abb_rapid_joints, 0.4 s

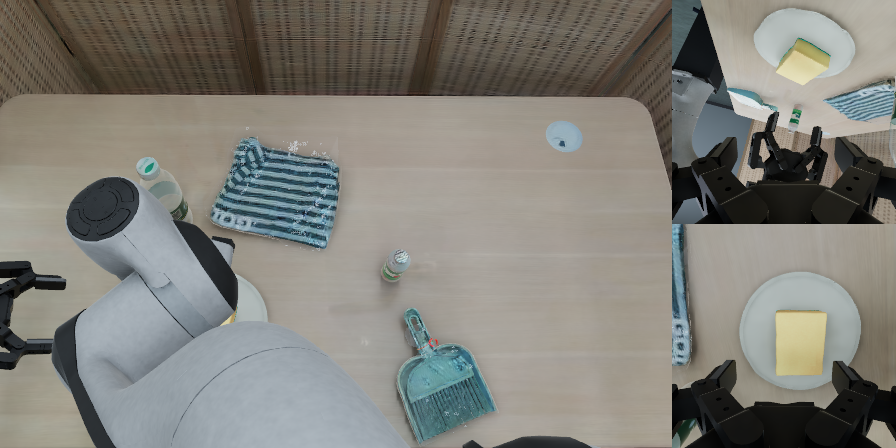R joints 77 12 -33 -129 9 138 98, 390 125 151, 1 0 -100, -96 26 -1, 85. L joints 17 1 19 -141 -45 93 -90, 359 294 215, 0 -88 -48, 96 13 -23, 85. Camera 186 -66 896, 37 -4 -93, -9 -100 1
T_ROB_R: MoveAbsJ [77.1,11.8,-33.1,-128.5,9.2,138.2,97.9], vmax, fine, tool0;
T_ROB_R: g_MoveTo 84.9;
T_ROB_L: MoveAbsJ [17.4,0.7,19.0,-140.9,-45.3,92.9,-90.4], vmax, fine, tool0;
T_ROB_L: g_MoveTo 84.9;

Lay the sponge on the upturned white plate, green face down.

T_ROB_R: MoveAbsJ [77.4,-1.3,-35.7,-134.8,-0.8,133.5,101.9], vmax, fine, tool0;
T_ROB_R: g_MoveTo 85.0;
T_ROB_L: MoveAbsJ [17.4,0.8,19.0,-140.9,-45.3,93.0,-90.3], vmax, fine, tool0;
T_ROB_L: g_MoveTo 85.0;
